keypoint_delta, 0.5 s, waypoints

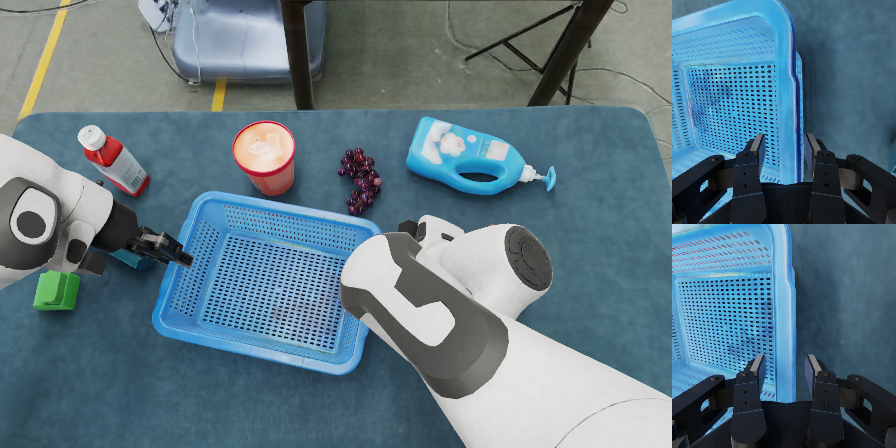R 32 735 175, -45 89 9, 87 45 -19, 37. L -299 733 246, 47 87 -12, -85 49 22, 36. Camera 843, -3 92 38, 100 3 0

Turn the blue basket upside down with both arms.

R491498509504501499475490505 L509496502514493496490507506
